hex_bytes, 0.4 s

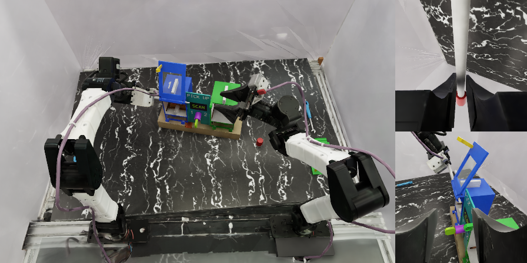R 57 674 517, -90 -17 40, 41 -8 91, 49. L -302 770 630, 7 81 58, -16 58 -80, 10. Camera 967, -2 86 51, 100 3 0

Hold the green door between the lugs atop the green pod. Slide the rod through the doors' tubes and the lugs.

8037FB7E77F381583071E800800800800800800FFF
